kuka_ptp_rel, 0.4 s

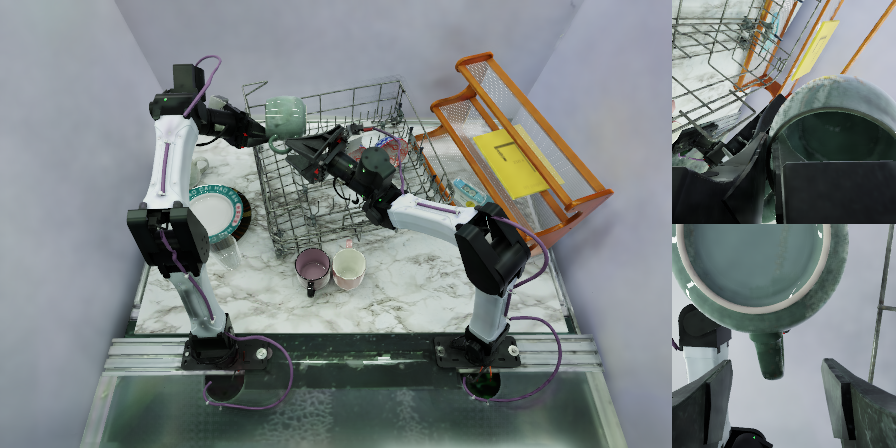R joints 43 109 73 46 -11 87, 374 129 323, 58 79 18, 17 10 -98, 65. L joints 3 111 118 -65 49 -59, 427 182 310, 38 -73 -57, 55 -32 77, 7. Camera -166 47 948, 49 -1 -87, -1 -100 1

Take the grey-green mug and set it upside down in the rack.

R: PTP_REL {A1 0.17, A2 2.13, A3 3.19, A4 -0.72, A5 -0.06, A6 -0.54}
R: GRIP(65.6)
L: PTP_REL {A1 0.03, A2 -0.27, A3 -0.11, A4 0.17, A5 0.14, A6 -0.03}
L: GRIP(0.0)
